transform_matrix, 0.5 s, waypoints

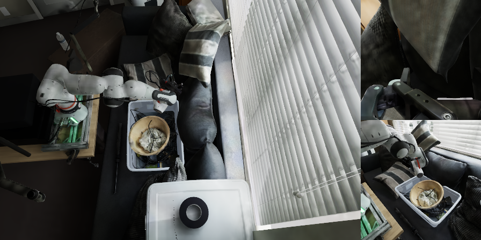R 703 326 254, 48 88 -3, 73 -42 -55, 85. Camera 660 -790 1707, 2 45 -89, 100 -6 0
matrix: 0.492 0.727 0.480 0.703 -0.240 -0.417 0.877 0.326 0.837 -0.546 -0.030 0.254; gripper: 0.085

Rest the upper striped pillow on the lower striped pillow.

matrix: 0.318 0.826 0.465 0.731 -0.227 -0.410 0.883 0.381 0.920 -0.387 0.057 0.238
